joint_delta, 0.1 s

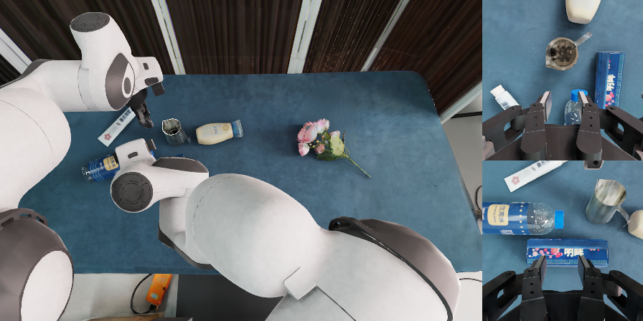R joints 38 26 4 -116 -53 167 22, 496 230 127, 46 21 -86, 40 -92 0, 40. L joints -2 23 3 -105 -1 127 24, 640 253 173, 0 0 -100, -92 -38 0, 34. Camera 205 -24 867, 40 0 -92, 0 -100 0

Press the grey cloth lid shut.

R499444501444501495507499
